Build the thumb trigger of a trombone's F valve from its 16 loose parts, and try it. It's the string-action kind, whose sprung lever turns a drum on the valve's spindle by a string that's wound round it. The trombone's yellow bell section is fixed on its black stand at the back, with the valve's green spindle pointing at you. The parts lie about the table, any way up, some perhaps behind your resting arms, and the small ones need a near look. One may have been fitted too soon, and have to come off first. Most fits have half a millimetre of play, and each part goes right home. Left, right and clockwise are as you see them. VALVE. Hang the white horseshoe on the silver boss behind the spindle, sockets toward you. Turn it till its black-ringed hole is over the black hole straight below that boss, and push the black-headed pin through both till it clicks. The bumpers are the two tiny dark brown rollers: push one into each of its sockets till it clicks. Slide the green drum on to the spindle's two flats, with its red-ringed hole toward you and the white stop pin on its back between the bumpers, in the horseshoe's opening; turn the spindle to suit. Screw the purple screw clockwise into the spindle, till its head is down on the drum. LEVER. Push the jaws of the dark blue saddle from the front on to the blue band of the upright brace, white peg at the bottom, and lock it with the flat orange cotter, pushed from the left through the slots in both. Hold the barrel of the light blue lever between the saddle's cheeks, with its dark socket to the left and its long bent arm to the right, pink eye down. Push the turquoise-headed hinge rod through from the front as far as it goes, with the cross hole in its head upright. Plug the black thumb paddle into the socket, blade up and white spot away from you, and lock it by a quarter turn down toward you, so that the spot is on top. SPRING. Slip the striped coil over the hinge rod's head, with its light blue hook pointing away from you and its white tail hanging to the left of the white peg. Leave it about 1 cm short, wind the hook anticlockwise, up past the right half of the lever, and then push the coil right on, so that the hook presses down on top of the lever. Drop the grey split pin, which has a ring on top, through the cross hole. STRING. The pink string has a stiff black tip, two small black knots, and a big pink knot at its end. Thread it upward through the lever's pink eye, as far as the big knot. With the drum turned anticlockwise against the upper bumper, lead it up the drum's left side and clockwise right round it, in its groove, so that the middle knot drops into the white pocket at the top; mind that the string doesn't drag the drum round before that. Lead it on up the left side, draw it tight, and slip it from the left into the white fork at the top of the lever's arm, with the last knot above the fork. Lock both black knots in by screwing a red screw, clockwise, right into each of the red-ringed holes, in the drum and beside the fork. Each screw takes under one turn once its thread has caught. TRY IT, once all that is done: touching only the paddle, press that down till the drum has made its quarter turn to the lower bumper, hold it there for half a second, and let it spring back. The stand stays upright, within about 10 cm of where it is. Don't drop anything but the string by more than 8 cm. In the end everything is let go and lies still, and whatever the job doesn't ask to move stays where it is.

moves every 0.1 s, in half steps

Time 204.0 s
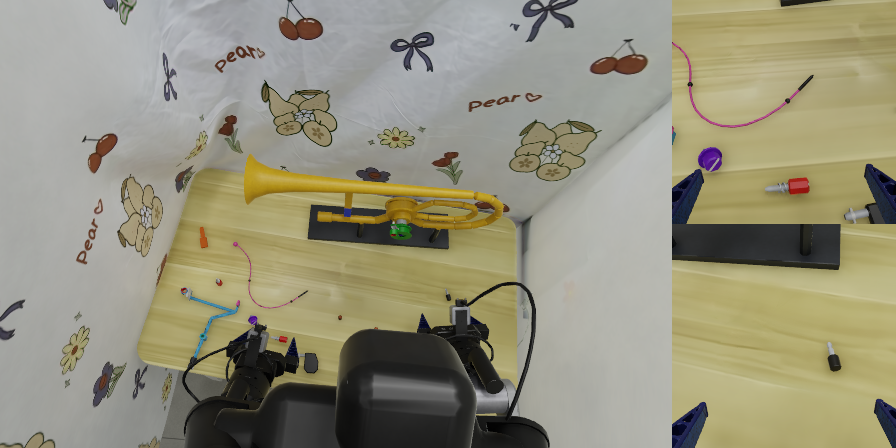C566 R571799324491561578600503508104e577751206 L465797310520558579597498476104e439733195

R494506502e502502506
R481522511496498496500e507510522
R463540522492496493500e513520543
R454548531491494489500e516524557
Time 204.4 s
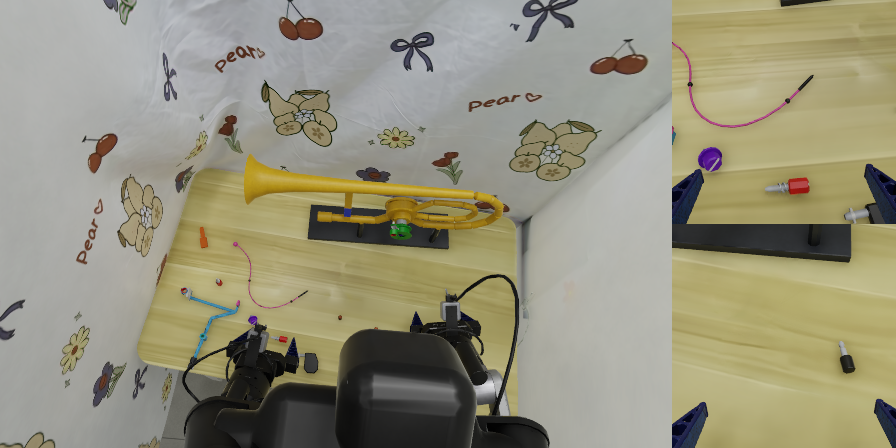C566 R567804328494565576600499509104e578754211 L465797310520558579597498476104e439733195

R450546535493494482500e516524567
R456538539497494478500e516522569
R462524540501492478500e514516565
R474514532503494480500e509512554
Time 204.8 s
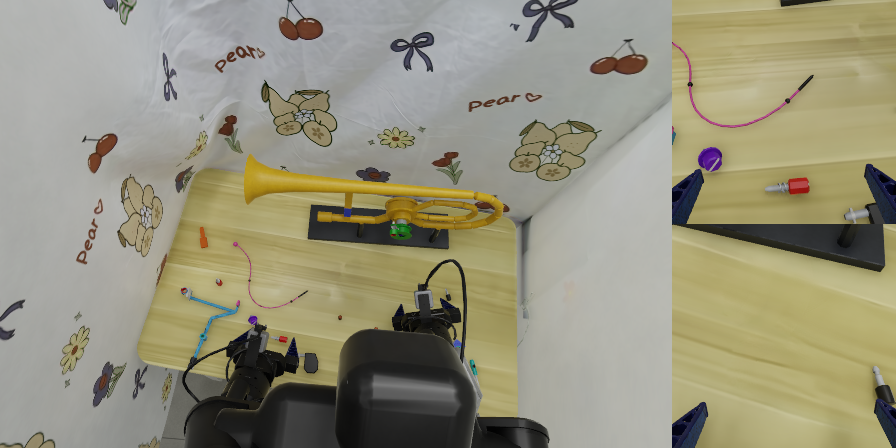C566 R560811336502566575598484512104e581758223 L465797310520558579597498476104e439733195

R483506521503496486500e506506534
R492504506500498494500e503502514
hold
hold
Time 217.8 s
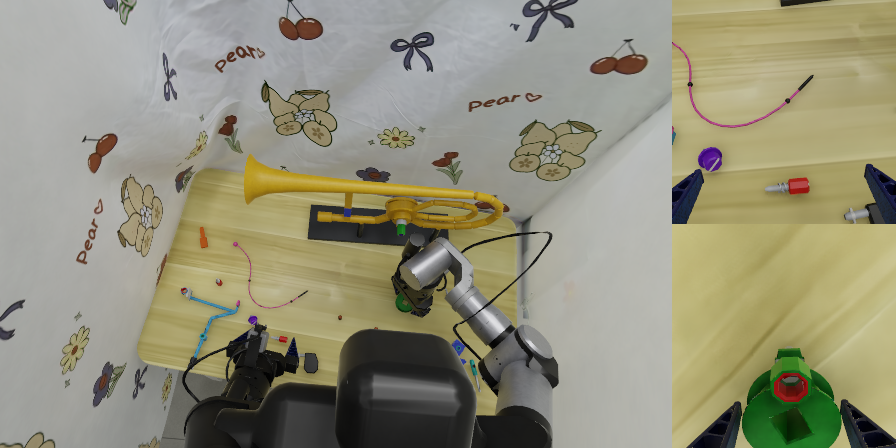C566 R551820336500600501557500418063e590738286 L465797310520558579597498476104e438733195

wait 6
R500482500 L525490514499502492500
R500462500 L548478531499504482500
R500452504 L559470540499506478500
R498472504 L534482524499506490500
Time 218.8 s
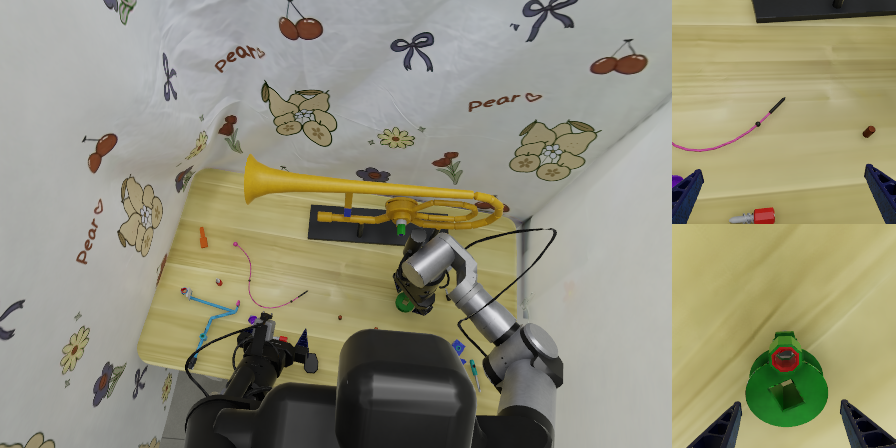C566 R551813336501600500557500418063e592736287 L473794316528557577596488474104e437739200

R506482506502490500500 L536482524501506490500
R516480503502480500500 L550480531499506482500
R520474507502480500500 L559474538499506480500
R510486503502490500500e517480509 L533484522499504490500
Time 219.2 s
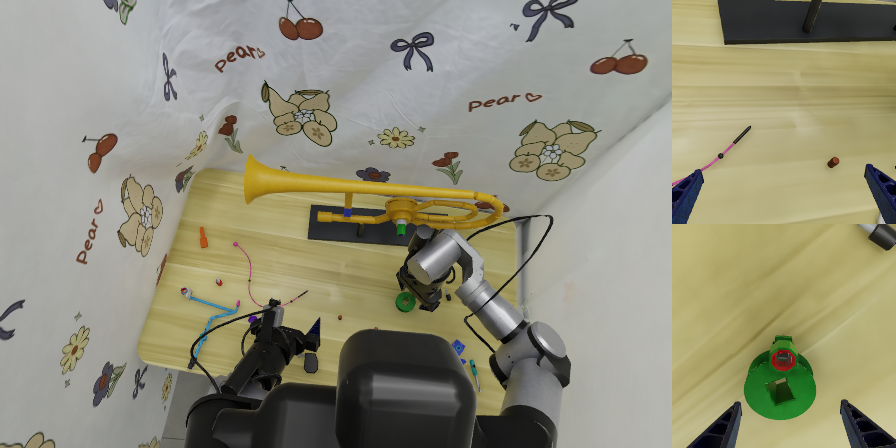C566 R554809336500600501566501425063e595734287 L482789322537554576593477471104e436745208

R512488505502486500500e519478509 L535484522499504488500e482518535
R522486505502476498500 L550480529499504482500e481526549
R525482508504476498500 L559474538501508482500
R512490503502486500500 L535486520499506488500
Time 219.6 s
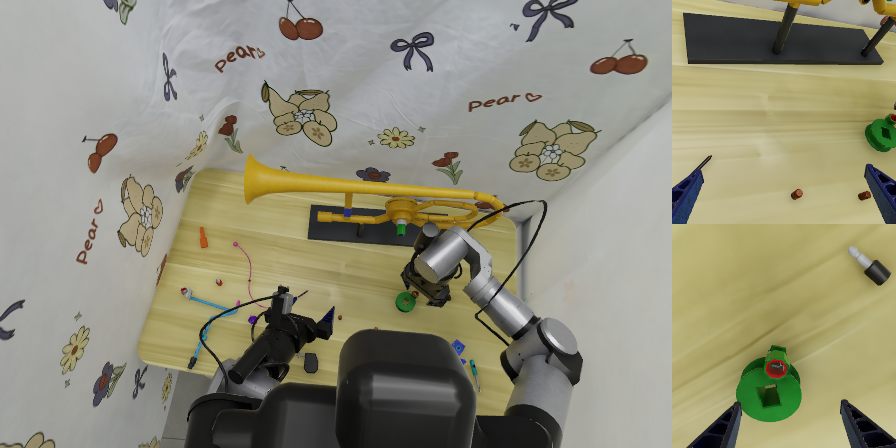C566 R558806337501600503576501435063e599730288 L491785327546549574588466468104e434750216

R514492503502486500495 L533484522499504488500
R520492505502478500495 L548480531497504482500
R525492508502476498500 L559472538499506480500
R523494509502476498489e518478505 L558474536499506482500
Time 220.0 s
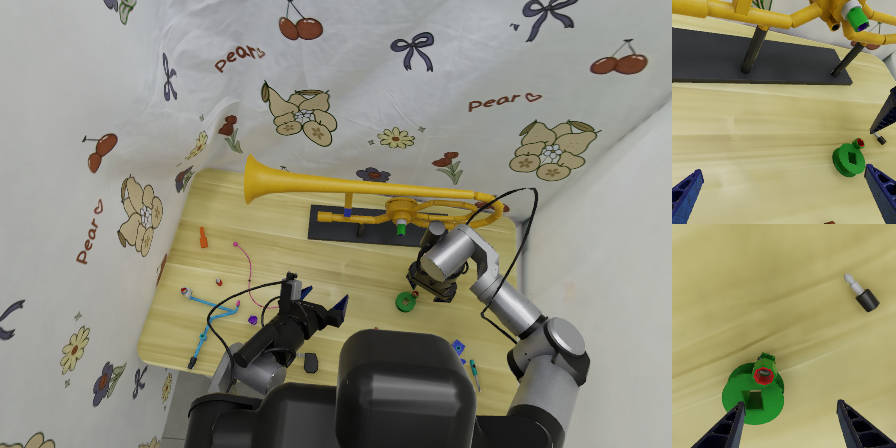C566 R562805338501600504586501448056e601728288 L501781334554544572583455466104e435754225

R524496506502476500489e520478501 L558476536499506480500
R528498506504476498494 L558476536499506480500e496516564
R512500503502486500500 L533486522499504490500e487506545
R516502503502480500489 L510496505
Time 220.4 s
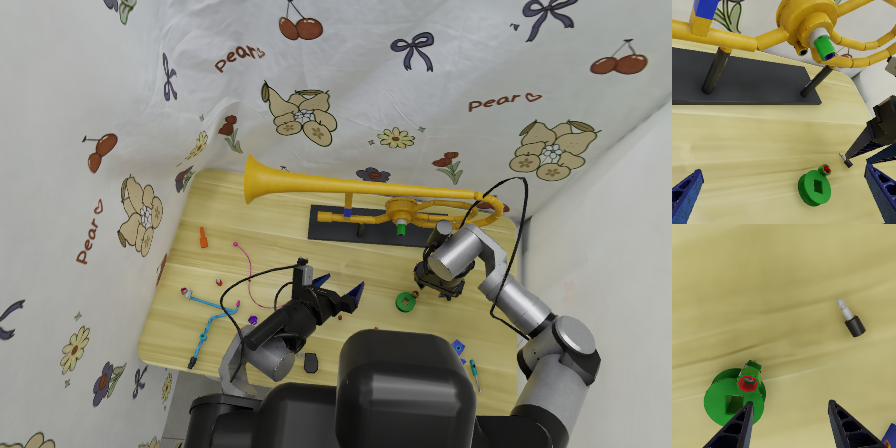C566 R566804340501600506593502463045e604725288 L510777339560539570576447463104e435757235

R531504508502468498489
R539510508504464498488
R539514508504464500493
R536518504502468498500
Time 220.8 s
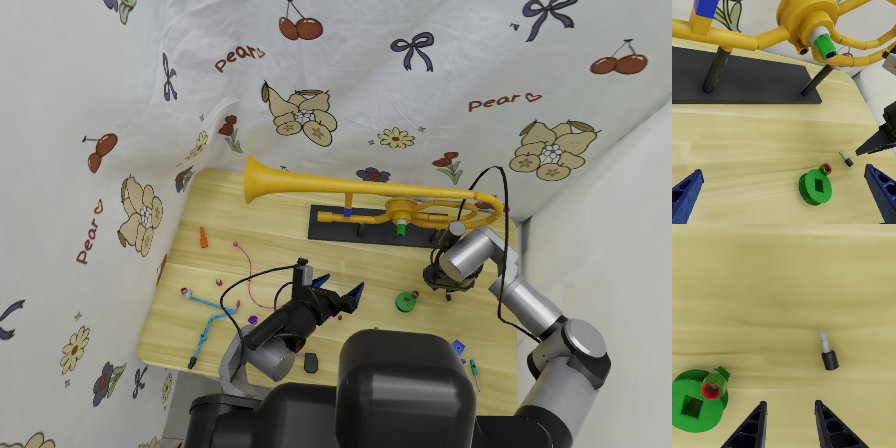C566 R574806341499600509599501489032e608723286 L510777339560539570576447463104e435757235

R530520506502474498500 Le486496507
R524518504502478500500 Le486496507
R520516501502482500500
R516514501500486498500
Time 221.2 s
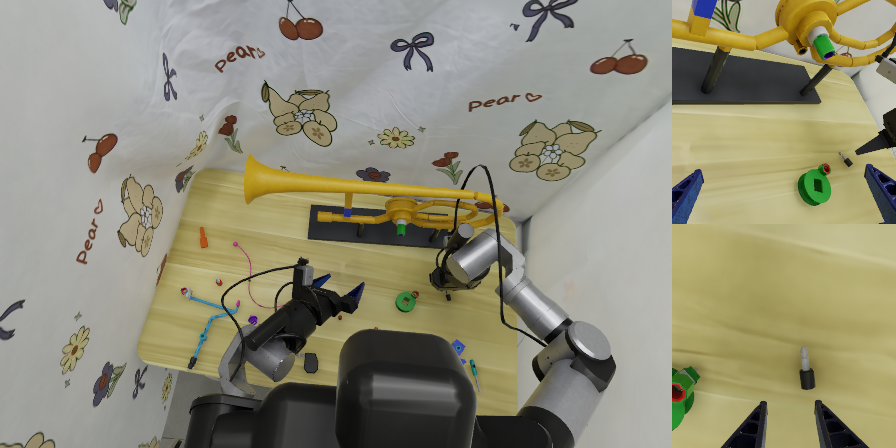C566 R578809342499599510600501506032e610723285 L510777339561539569576447463104e433757236

R514512501500490498500
R508510503502492500500
R508510501500492500500
R512510499500492500500
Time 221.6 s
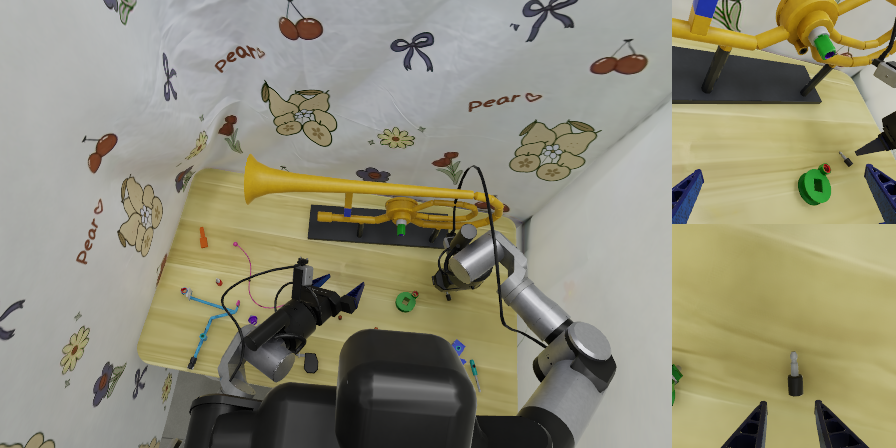C566 R580811343498599511599500513031e610723284 L510777339561539569576447463104e433757236

R508508501502492500500
R508508499500494500500
R504506500
R502504500
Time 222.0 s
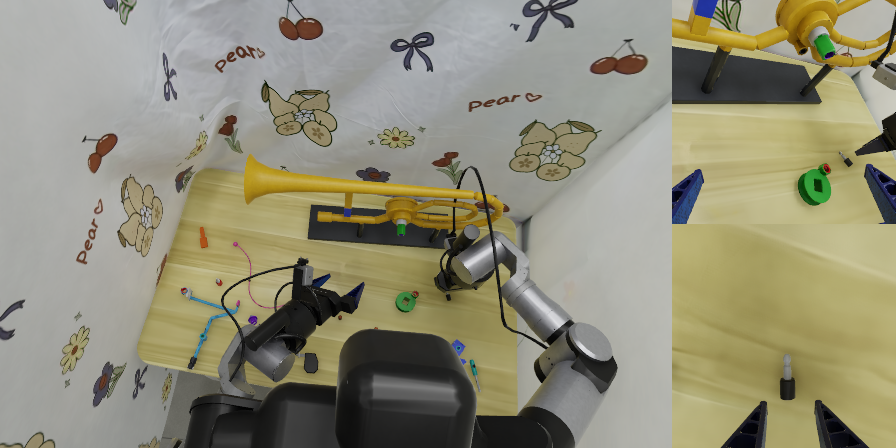C566 R581811343498599511599500516031e610723284 L510777339561539569576447463104e433756236

hold
hold
R498506502500500500489
R498510502500500500489
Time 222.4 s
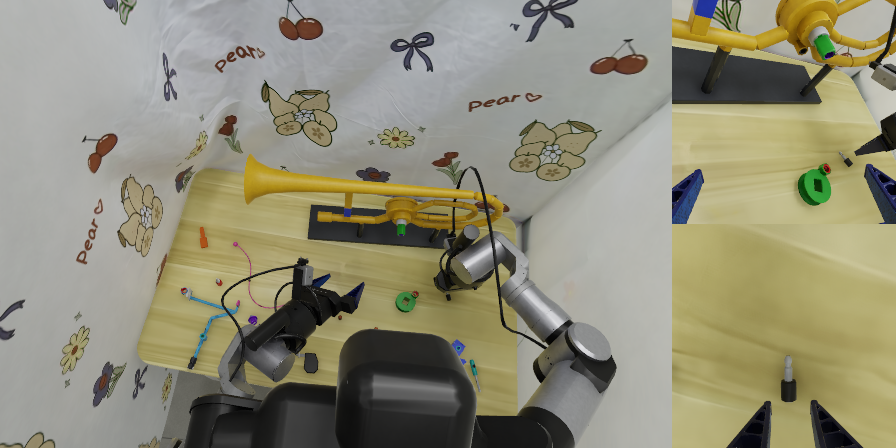C566 R581812343498599511599500516024e610723284 L510777339561539570576447463104e433756236

R500512504500500500494
R500512504
R500512504
R500512504
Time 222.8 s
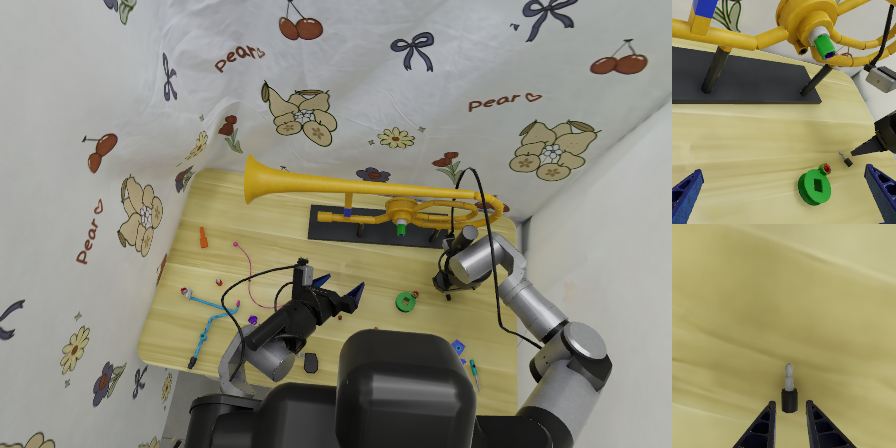C566 R581815344498599511599501516021e608724285 L510777339561539570576447463104e433756236

R500512504
R500510504
R500510502
R500512504
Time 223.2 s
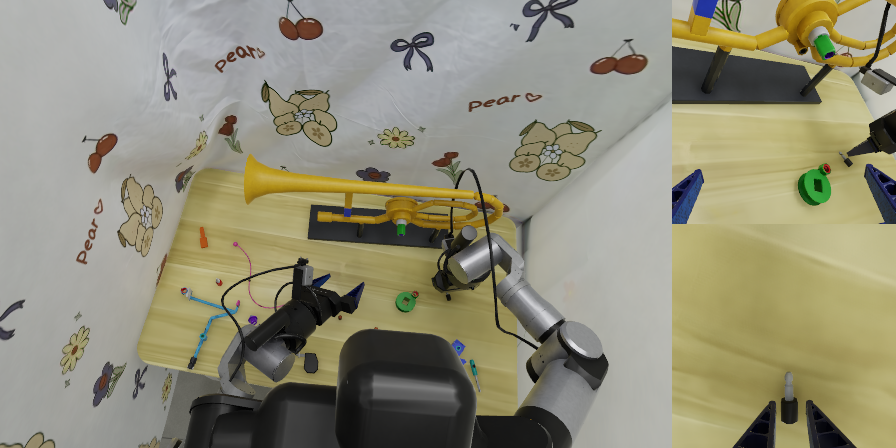C566 R581817344498599511599501516021e607725285 L510777339561539570576447463104e433756236

R500514502
R500510502
R500510502
R500512502
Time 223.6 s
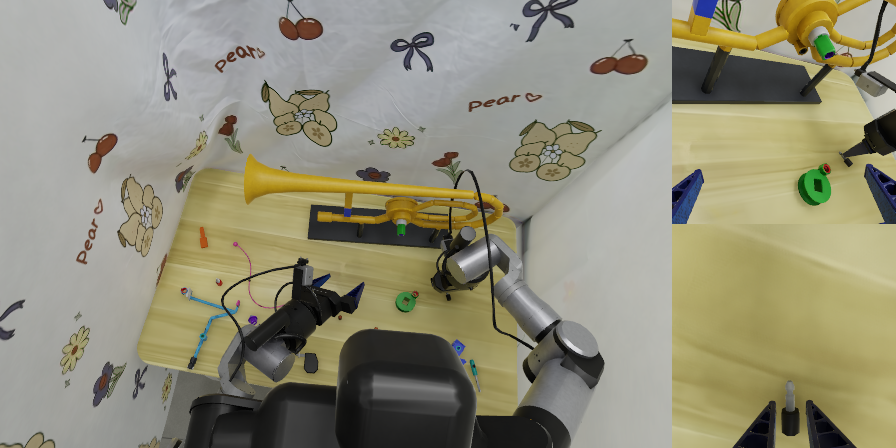C566 R581819345498599511599501516021e606726285 L510777339561539570576447463104e433756236

R500512500
R500512500
R502512500
R502510500
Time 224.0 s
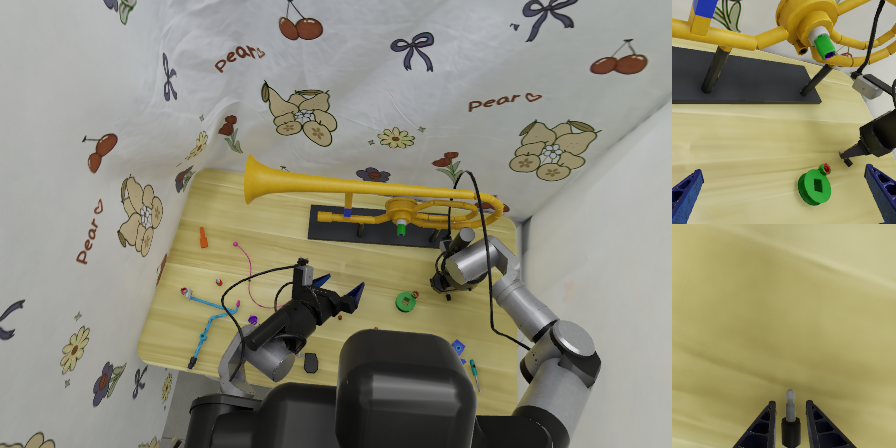C566 R581821345498599511599501516021e605727286 L510777339561539570576447463104e433756236

R502508498
R500508498
R500510500
R500510500
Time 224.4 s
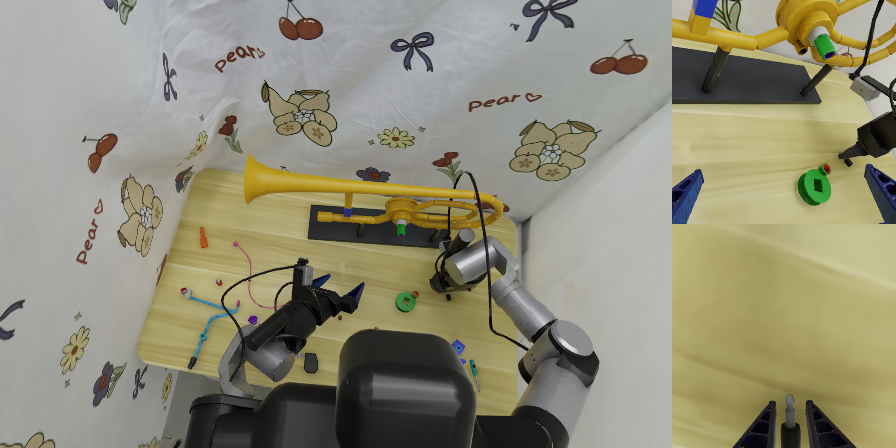C566 R581822345498599511599501516021e604728286 L510777339561539570576447463104e433756236

R500500500
R500500500
hold
hold
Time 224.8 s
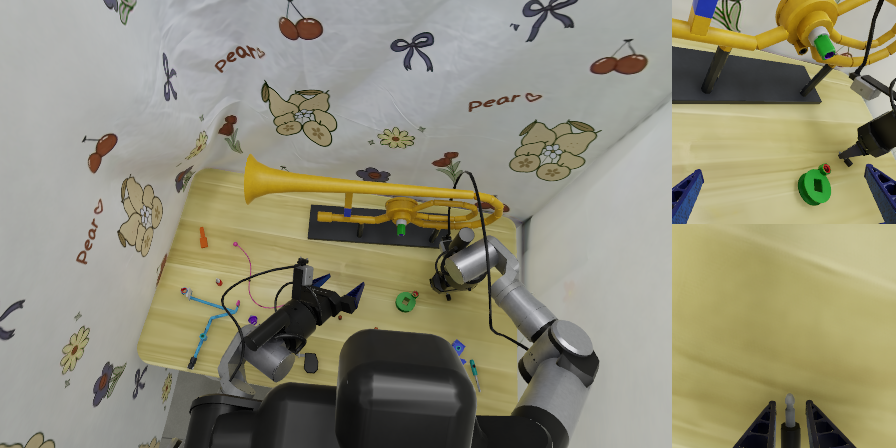C566 R581822345498599511599500516021e604728286 L510777339561539570576447463104e433756236

R500500500500500500480
R500500500500500500480
R500500500500500500493
hold
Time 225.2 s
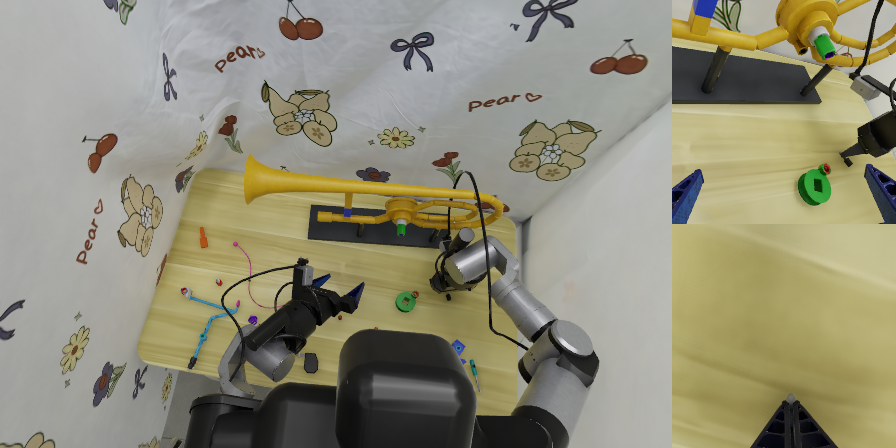C566 R581822345498599511599500516005e605727286 L510777339561539570576447463103e433756236

hold
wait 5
R500478500 L500500500500500500480
R500456500 L500500500500500500480
R500444500 L500500500500500500470
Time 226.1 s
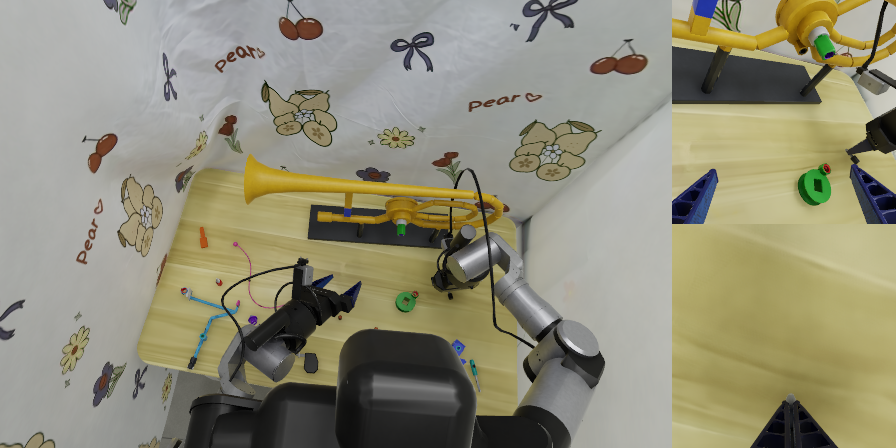C566 R581816345498599510599500516005e607725286 L510777339561539569576447463080e433756236

R498450494 L500500500500500500479
R498464494 L500500500500500500489
R497470492 L500500500500500500479
R497474490 L500500500500500500480
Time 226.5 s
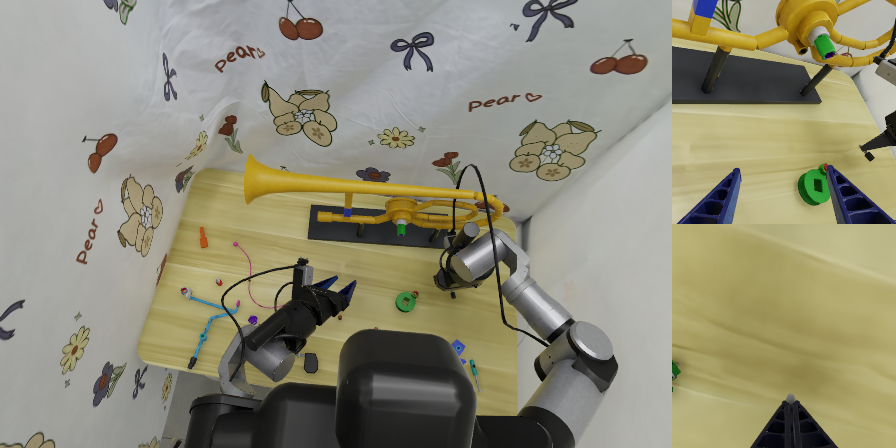C566 R581809343498599511599500516005e610722284 L510777339561539569576447463051e433756236

R497478490 L500500500500500500489
R499484490
R501488492 Le490498505
R500490494 Le490498505
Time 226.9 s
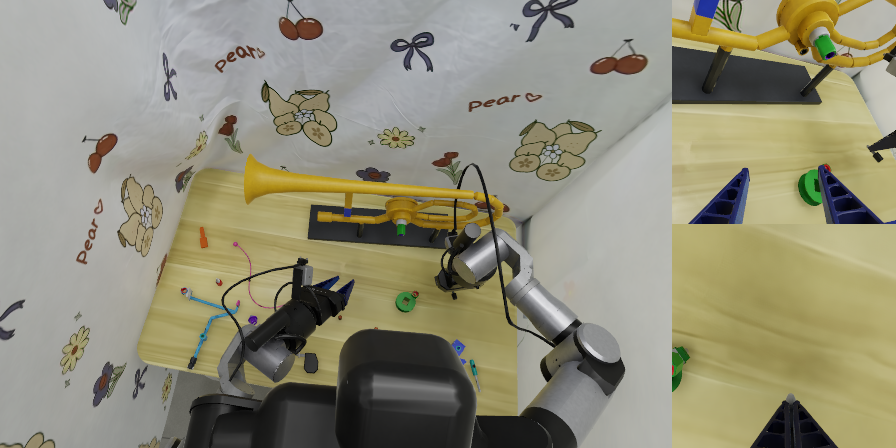C566 R580805341498599511599500516005e612721284 L510777339560539570576447463045e432756236

R500490496
R500490496
R500488494
R500490494
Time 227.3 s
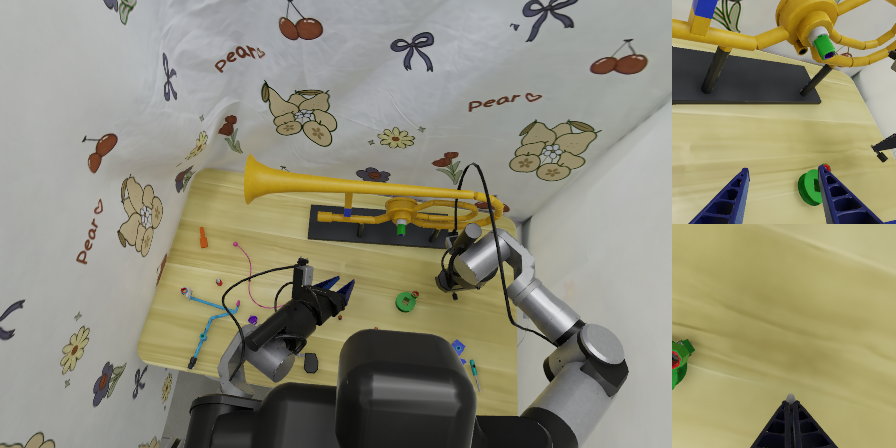C566 R580803341498599511599500516005e613720283 L510777339561539569576447463045e432756236

R500496498 L500500500500500500480
L500500500500500500480
L500500500500500500489
hold
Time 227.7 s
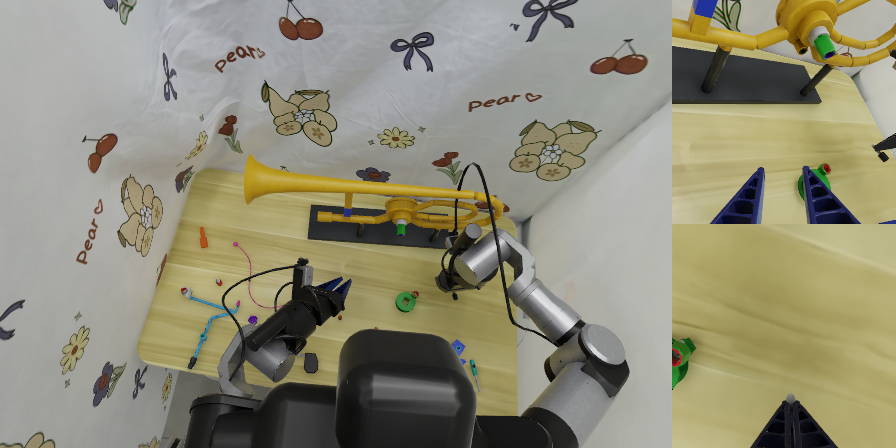C566 R580803340498599511599500516005e613720283 L510777339561539569576447463026e432756236

hold
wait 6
R478506499502500506496e500508496
R418518501509500523496e491534485
R342522504519500545496e480564471
